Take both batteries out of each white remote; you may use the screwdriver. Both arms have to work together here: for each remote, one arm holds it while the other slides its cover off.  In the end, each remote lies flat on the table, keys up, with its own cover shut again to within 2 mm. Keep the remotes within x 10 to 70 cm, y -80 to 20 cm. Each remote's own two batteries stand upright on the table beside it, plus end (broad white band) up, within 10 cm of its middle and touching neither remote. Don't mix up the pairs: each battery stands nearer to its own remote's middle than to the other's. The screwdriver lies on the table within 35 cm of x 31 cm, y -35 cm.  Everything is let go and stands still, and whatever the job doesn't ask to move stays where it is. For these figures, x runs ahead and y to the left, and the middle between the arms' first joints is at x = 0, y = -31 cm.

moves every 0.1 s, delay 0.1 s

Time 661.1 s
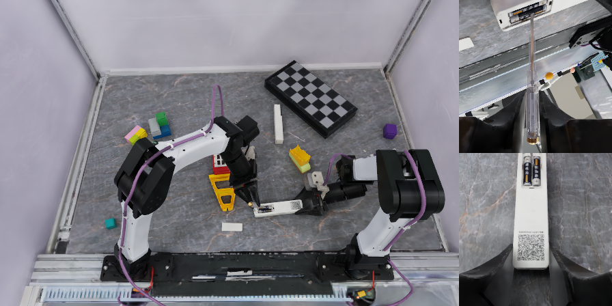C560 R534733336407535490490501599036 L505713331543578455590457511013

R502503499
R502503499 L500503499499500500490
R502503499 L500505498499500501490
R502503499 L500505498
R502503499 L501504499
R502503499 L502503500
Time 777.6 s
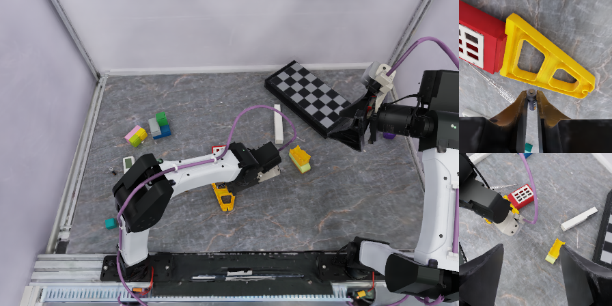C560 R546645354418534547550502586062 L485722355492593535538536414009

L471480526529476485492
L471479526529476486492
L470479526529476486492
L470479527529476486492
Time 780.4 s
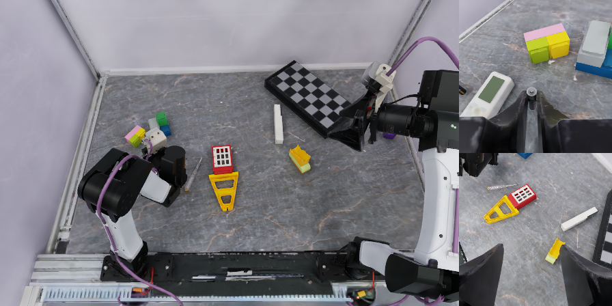C560 R546645354418534547550502586062 L417722383435519574576513564009

L495498498511495495492
L494499497510495496492
L494499496509495496492
L494498496509495497492
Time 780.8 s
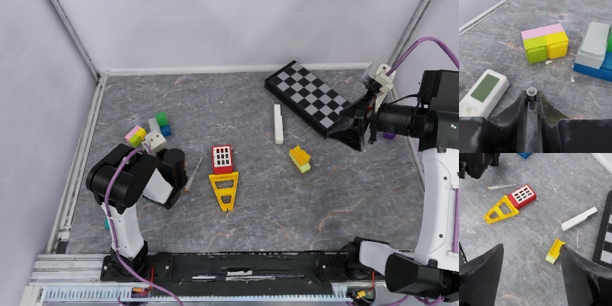C560 R546645354418534547550502586062 L417724383435517574576509565009

L494498496508495497492
L494497496508495497492
L495494496507495497492
L495492496507496497492
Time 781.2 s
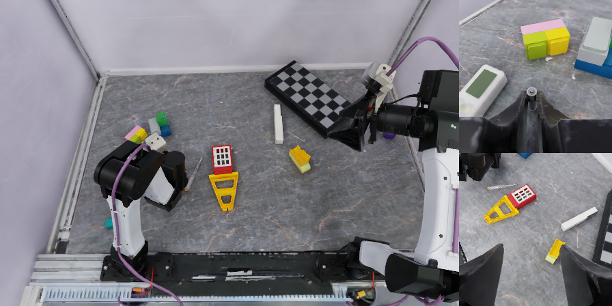C560 R546645354418534547550502586062 L417727383434515574575506566009

L495492496506496498492
L495492496506496498492
L495493496505496498492
L495493496504497498492
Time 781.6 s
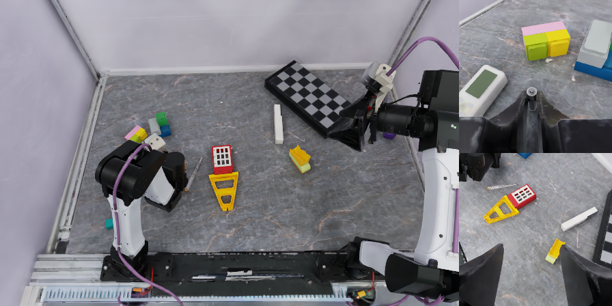C560 R546645354418534547550502586062 L416726383433514573574504567009

L497494497503498498492
L498495499503498498492
L499494501503499499492
L500494502
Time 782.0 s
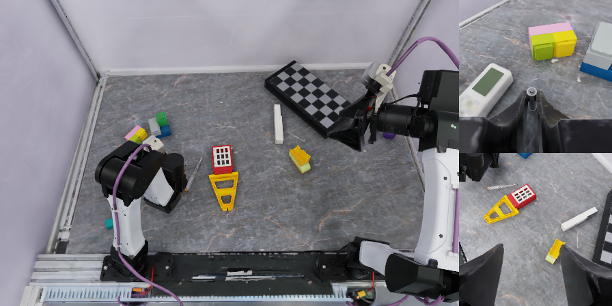C560 R546645354418534547550502586062 L415726382432514572573503568009

L501495502
L501497502
hold
hold
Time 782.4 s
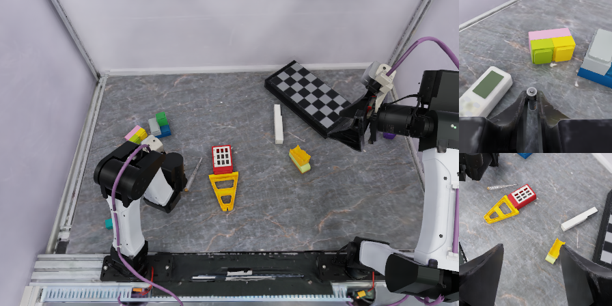C560 R546645354418534547550502586062 L415725382432513572573500569009

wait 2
L501504501498500501492
L501507501
L501509501497500501492
L501512502496500502492
L501515502495500502492
L501515501495500502492
L500511500496500502492
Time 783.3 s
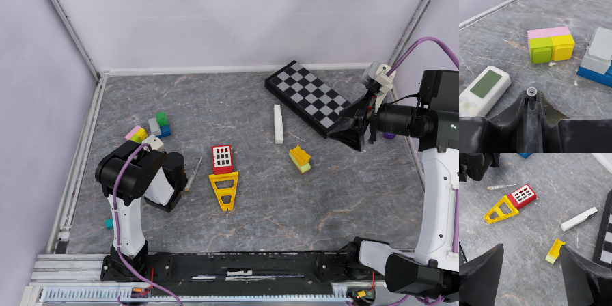C560 R546645354418534547550502586062 L415726383432513572573501569009

L500509500496500501492
L500509500496500501492
L500509500496500501492
L500508500
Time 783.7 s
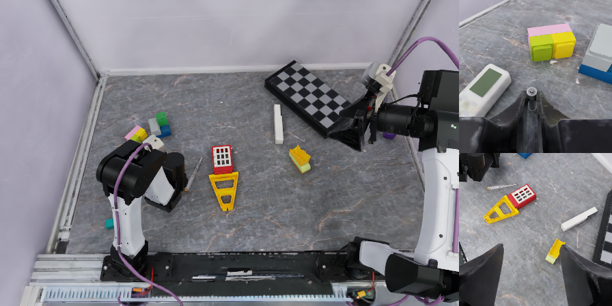C560 R546645354418534547550502586062 L415726382432514572573503569009

L500507500
L500506499
L500506499
L500506498
